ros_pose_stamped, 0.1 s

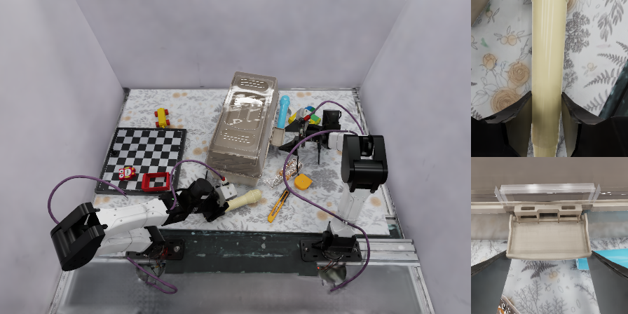R 416 -165 86, 24 95 -20, 97 -25 -1, 89. L 140 75 28, 30 -65 -70, -91 -42 1, 32. Camera -190 -3 947, 52 3 -86, 1 -100 -2
right_pose: {position: {x: 0.4156, y: -0.1655, z: 0.0856}, orientation: {x: -0.615, y: -0.472, z: -0.495, w: 0.392}}
right_gripper: {position: 0.0887}
left_pose: {position: {x: 0.1398, y: 0.0749, z: 0.0276}, orientation: {x: 0.777, y: -0.496, z: 0.326, w: 0.212}}
left_gripper: {position: 0.0317}

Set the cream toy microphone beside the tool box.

right_pose: {position: {x: 0.4154, y: -0.1654, z: 0.0858}, orientation: {x: -0.615, y: -0.472, z: -0.495, w: 0.393}}
right_gripper: {position: 0.0774}
left_pose: {position: {x: 0.1399, y: 0.0755, z: 0.0279}, orientation: {x: 0.776, y: -0.496, z: 0.328, w: 0.209}}
left_gripper: {position: 0.0476}
